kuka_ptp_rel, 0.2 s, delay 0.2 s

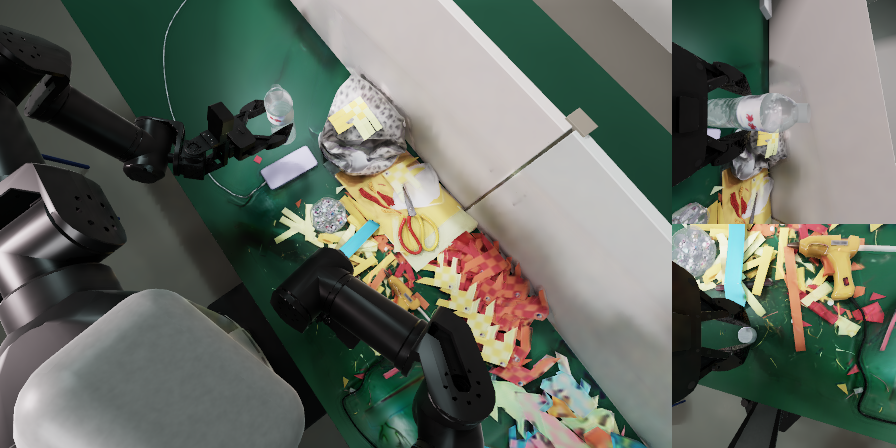R joints -77 0 113 -102 92 -72 23, 208 36 20, 0 1 -100, -98 -22 -1, 34. L joints -15 89 -80 -112 63 -43 43, 398 447 159, 93 13 -34, 10 -99 -10, 64. Camera 233 -11 940, 14 19 -97, 81 -58 0

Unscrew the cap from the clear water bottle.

R: PTP_REL {A1 0.29, A2 -0.04, A3 -0.33, A4 -0.19, A5 0.52, A6 -0.53, A7 0.03}
R: GRIP(56.4)
L: PTP_REL {A1 -2.37, A2 -3.14, A3 2.09, A4 2.66, A5 4.40, A6 3.07, A7 -0.75}
L: GRIP(22.9)
